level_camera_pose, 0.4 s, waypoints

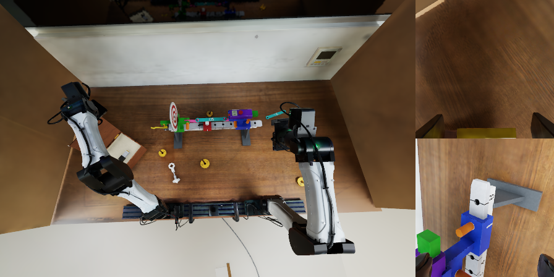R 263 618 259, -2 84 54, 13 53 -84, 69. L -523 670 362, -49 81 32, 54 -1 84, 56. Camera 909, -1 94 35, 100 1 0
R566654315498584554513553416069 L369668340451581532554499584056

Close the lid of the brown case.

R566654315498584554513553416070 L369667340451581532554500584055
